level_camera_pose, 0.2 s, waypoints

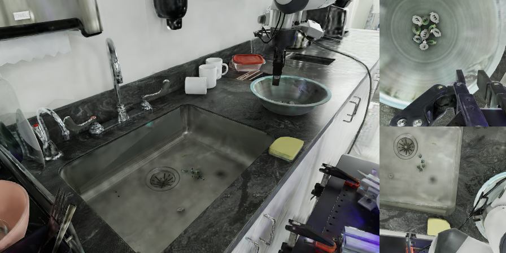R 277 299 773, 1 100 -1, -35 -1 -94, 21. Camera 572, -2 52 86, 100 3 0
R569575443501600499465499406021

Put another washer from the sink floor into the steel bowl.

R576579452500600500465500407000
